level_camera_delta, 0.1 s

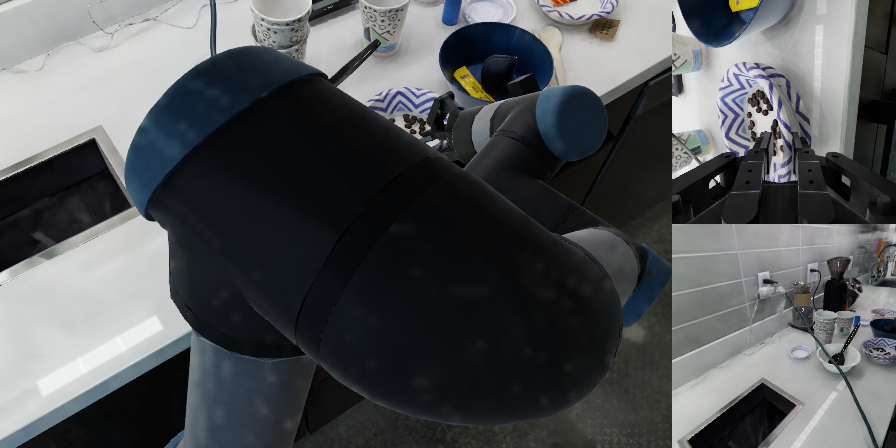R 136 747 607, -35 77 53, 42 63 -65, 18. Camera 811, 0 84 54, 100 0 0

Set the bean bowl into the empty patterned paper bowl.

R500500499500500500501
